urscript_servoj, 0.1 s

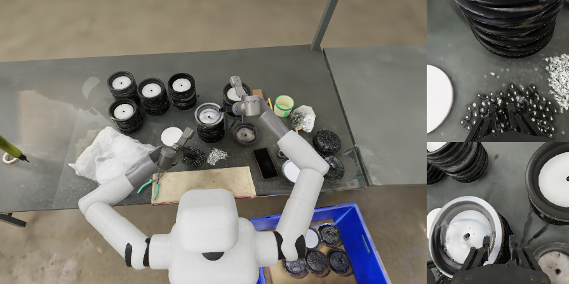R joints 88 30 -78 -68 128 52 -37, 642 -76 178, 52 39 -76, 28 -92 -28, 29. L joints -63 50 74 -105 -96 45 31, 508 98 26, 54 -35 -77, -55 -84 0, 19. Camera -116 -9 1202, 49 -1 -87, -4 -100 -2
servoj([1.5361, 0.5207, -1.3551, -1.1895, 2.2402, 0.9038, -0.6423]) # right
rq_move(153) # right
servoj([-1.1070, 0.8652, 1.2989, -1.8285, -1.6781, 0.7886, 0.5346]) # left
rq_move(188) # left

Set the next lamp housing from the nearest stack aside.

servoj([1.5226, 0.4656, -1.3695, -1.1143, 2.2028, 0.9066, -0.6041]) # right
rq_move(149) # right
servoj([-1.1540, 0.8925, 1.2585, -1.8688, -1.7622, 0.8416, 0.5830]) # left
rq_move(184) # left
